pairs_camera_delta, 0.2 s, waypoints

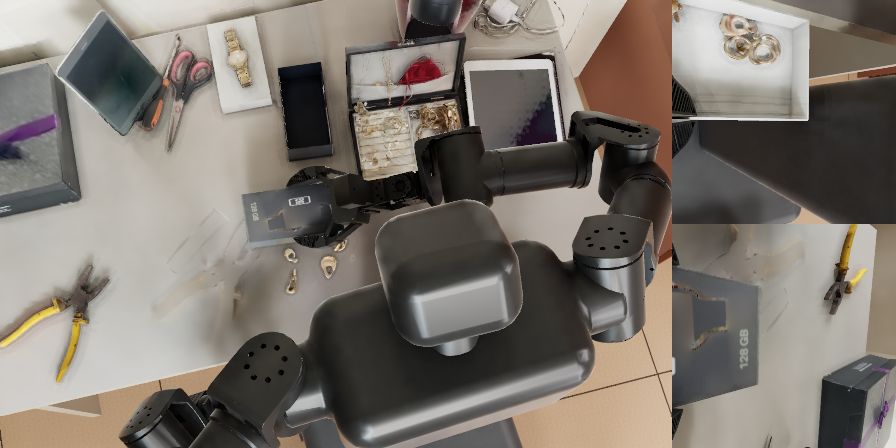R -82 -17 1485, -88 18 44, -14 -98 14, 87. L -64 302 1484, 60 8 80, 22 94 -26, 2. Camera 1497, 0 -26 -97

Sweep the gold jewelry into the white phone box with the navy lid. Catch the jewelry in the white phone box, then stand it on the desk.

R: position x=+5 y=-13 z=-2 rotation rx=+0.2 ry=-0.8 rz=+0.4 grip=-6 | L: position x=+1 y=-2 z=-1 rotation rx=+0.6 ry=+0.1 rz=+0.0 grip=-2
